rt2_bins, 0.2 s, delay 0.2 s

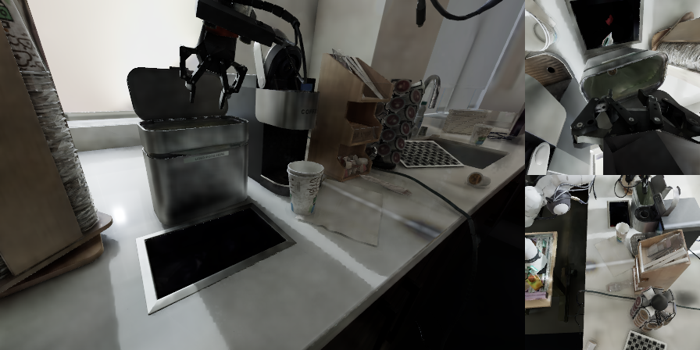R 764 295 263, 22 16 -96, 21 96 21, 62. Camera 277 484 320, 73 -54 -42, -57 -82 5

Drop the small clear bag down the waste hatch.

0 93 104 126 125 131 131 24
